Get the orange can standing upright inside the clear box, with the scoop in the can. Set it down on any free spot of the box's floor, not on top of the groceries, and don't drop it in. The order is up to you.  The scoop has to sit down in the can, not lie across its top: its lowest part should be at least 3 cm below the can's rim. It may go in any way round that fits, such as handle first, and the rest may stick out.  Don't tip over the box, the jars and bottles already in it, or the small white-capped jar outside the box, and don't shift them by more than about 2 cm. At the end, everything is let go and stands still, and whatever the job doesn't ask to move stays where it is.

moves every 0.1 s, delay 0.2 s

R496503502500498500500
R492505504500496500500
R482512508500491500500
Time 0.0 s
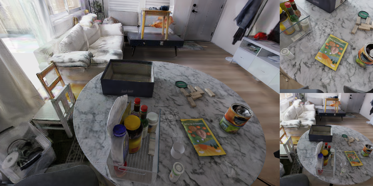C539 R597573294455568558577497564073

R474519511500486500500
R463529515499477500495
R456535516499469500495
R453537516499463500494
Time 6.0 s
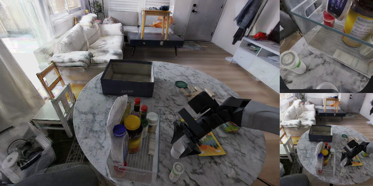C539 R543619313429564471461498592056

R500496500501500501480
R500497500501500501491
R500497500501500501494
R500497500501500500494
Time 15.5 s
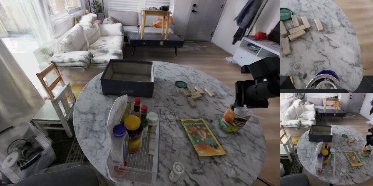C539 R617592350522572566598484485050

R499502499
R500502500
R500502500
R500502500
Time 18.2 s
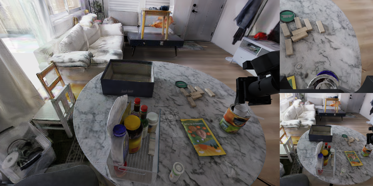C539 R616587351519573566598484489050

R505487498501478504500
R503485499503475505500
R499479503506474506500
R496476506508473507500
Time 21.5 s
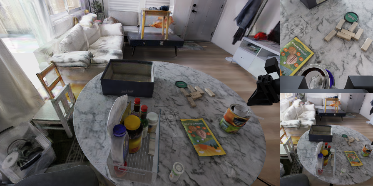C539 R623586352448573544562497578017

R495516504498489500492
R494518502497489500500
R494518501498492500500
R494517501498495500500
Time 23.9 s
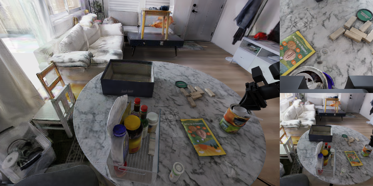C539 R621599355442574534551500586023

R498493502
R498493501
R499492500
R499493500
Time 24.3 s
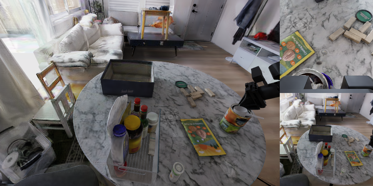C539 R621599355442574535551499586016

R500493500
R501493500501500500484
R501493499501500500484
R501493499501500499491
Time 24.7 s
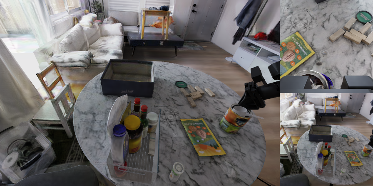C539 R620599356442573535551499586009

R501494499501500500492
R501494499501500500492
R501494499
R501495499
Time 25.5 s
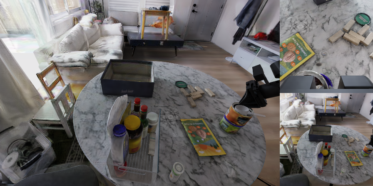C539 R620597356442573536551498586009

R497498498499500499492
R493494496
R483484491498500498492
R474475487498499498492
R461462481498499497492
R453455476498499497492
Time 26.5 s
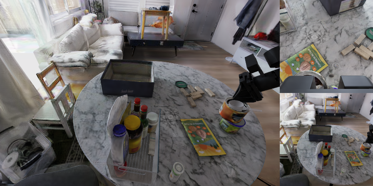C539 R598581347441574532542495590009

R444474465500501499492
R443478466501501499492
R442485467501501500492
R440485470504501501492
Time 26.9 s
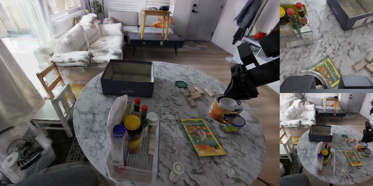C539 R577571335439574530536492593009

R438490472505501502492
R435494475506501502492
R431494480509501505492
R427497485511501506492
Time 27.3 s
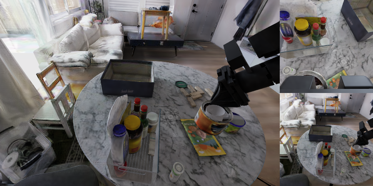C539 R557567320437573527529489595009

R426513488509502506492
R425521489509503506492
R430526493509504506492
R435528497508505506492
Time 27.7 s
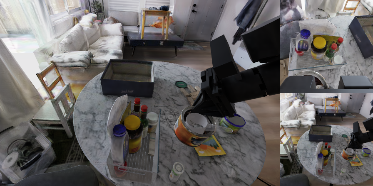C539 R535562309431565531524480595009

R446531502506505504492
R456532507505506503492
R470525512503506503492
R480514514503506504492
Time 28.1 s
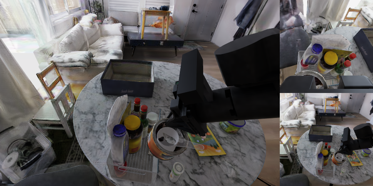C539 R520568303429562534523475594009

R486508514502505504492
R487509513501504503492
R488511511500504503492
R489512510500504502492
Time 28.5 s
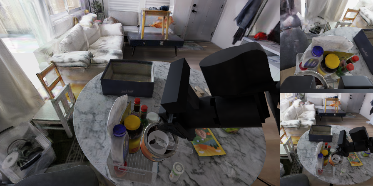C539 R518568303429560536525473593009

R492515508500503501492
R494514506
R496509504
R499506502
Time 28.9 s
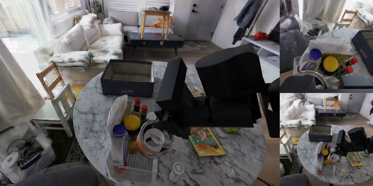C539 R515570305428558539528473592009

R500504500
R501502499
hold
R502500499
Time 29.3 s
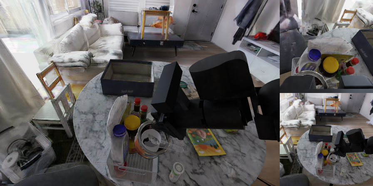C539 R515571306428558539528473592009

R502499499
R502497499
R501494499
R501494499
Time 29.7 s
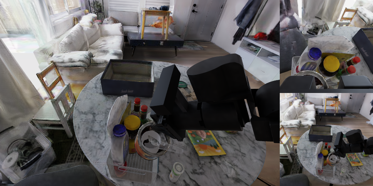C539 R515573306429559539528473592009

R501494499
R501494500
R501494500
R501494499
R501495499
R501495499
R501495499
R499500500500500500492
R497504500
R495511502499500498492
R492517503
R491525503499500496492
R492540502497500493492
R492551503496500491492
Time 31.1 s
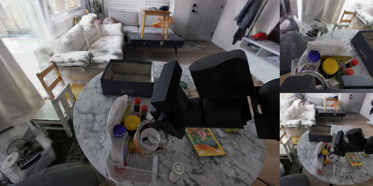C539 R514570306427556540529473592009

R493554502496500490492
R494551502496501491492
R494548502497501492492
R494546502497501492492
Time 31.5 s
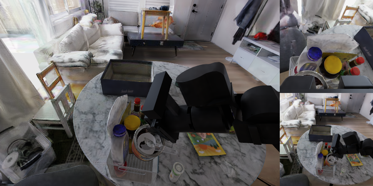C539 R512580308431561538528474592009

R494548501497500492492
R494549501497500492492
R495547500497500492492
R495545500497500493492
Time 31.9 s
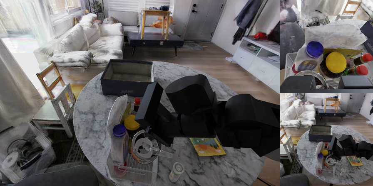C539 R511587308433565537527474593009

R495544500498500493492
R495540500498500494492
R495538500498500495492
R495538500498500495492
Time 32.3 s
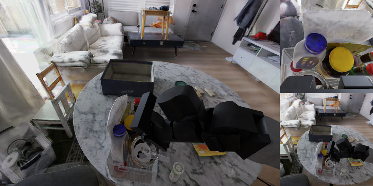C539 R511594309436568536526475593009

R495538500499500495492
R495538500499500495492
R495539499499500494492
R495541498498500494492
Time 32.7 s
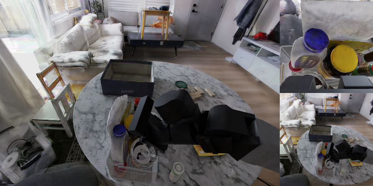C539 R511597309437568537526475593009

R496542497498500493492
R496534497499500495492
R496524498500499496492
R496518498
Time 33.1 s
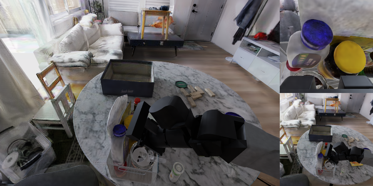C539 R510603309440571536526475593009

R497519498
R497519498
R497519498
R497518498
R498516498
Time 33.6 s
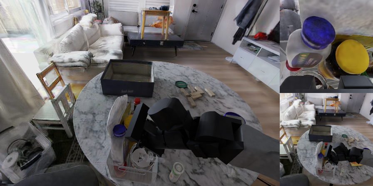C539 R510604309440571536526475593009

R499510500
R501503501
R502502501
R503501501
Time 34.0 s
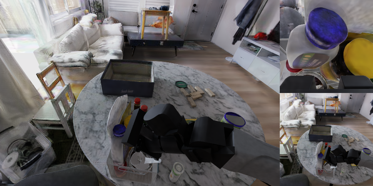C539 R509607309440572536525474593009

R503501501
R503501500
R503501500
R503501500
R503501500
R503501500
R503501499
R502500499
R502501499
R502500499
R502501499
R502500499
R502501499
R502500499499501500514
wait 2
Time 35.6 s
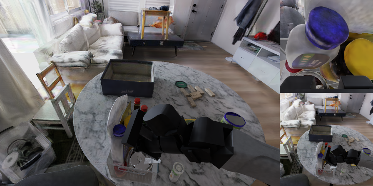C539 R509608309440572536524474593009

R501500499499500500488
R499500499499500501488
hold
R498499498500500501505
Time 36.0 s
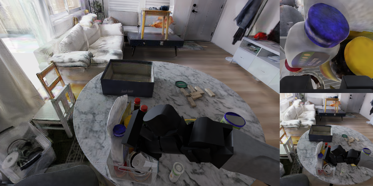C539 R509608309441573536525474593008

R499499499
hold
hold
R499499499499500501506
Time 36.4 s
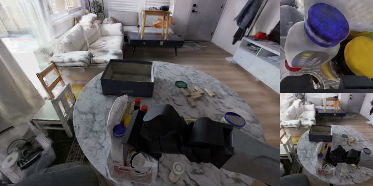C539 R509608309441572536525474593012

R499499499499500500506
R499499499499500500505
hold
hold
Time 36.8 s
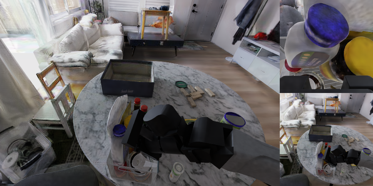C539 R510608309441573536525474593017

R498501501
R498503501
R499506501
R499507500
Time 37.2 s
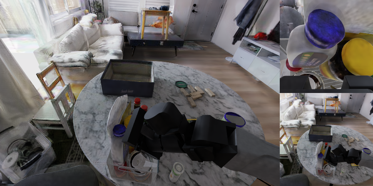C539 R509606309441572536525474593017

R499505500
hold
R500497500
R500497500
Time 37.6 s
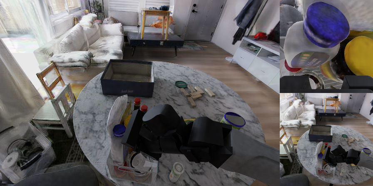C539 R509608309442573536525474593017

R500497500
R500497500
R500498500
R500498500
R500498500
R500498500
R500498500
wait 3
R500498499
R500498499
R501497499
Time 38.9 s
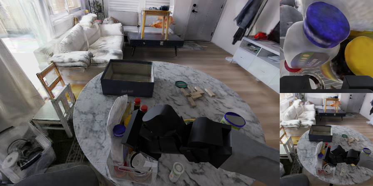C539 R509609309441573536525474593017

R501494500501500501500
R501491500
R500485500502500502500
R500479500502500503500
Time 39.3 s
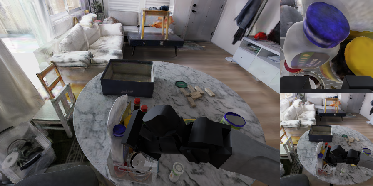C539 R509609309441572536525474593017

R501469500503500504500
R501459500504500506500
R500448500505500508500
R500441501505500509500
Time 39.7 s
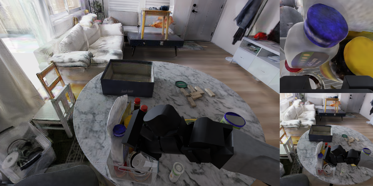C539 R509606308440572536525474593017

R502436500506500510507
R505434498506500511507
R517434491506500511513
R525436486507500511508
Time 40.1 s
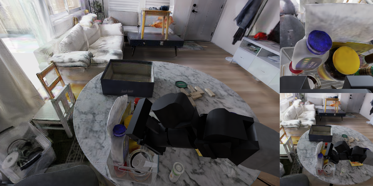C539 R511593308436567539527473592024

R528445485507500512512
R524451487508500513506
R516463492507500512507
R510472495506500510500
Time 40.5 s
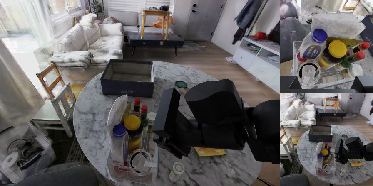C539 R524581301434564540528472592038

R500479501505500509500
R495483503505500507500
R491484505504500507500
R491483505504500506500
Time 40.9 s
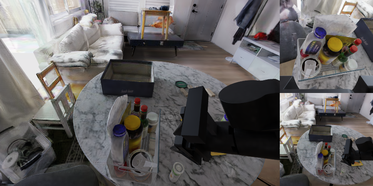C539 R529578298432561541529471591039

R493484505504500506500
R493484504504500506500
R494485504503500505500
R496488503502500504500
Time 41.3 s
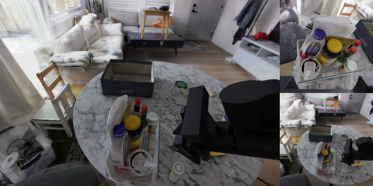C539 R527577299431559542530471591039

R498492502
R499494501
R499495500
R500496500
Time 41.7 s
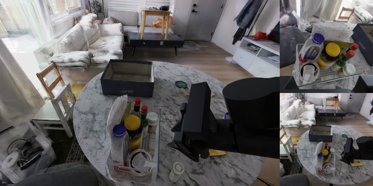C539 R526575299429556542530470590039

R500498500
hold
hold
hold
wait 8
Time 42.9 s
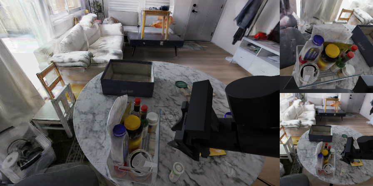C539 R526574299428555542530470590039

hold
hold
hold
hold
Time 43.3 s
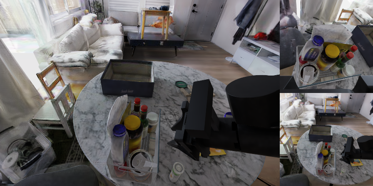C539 R526574299428555542530470590039

done
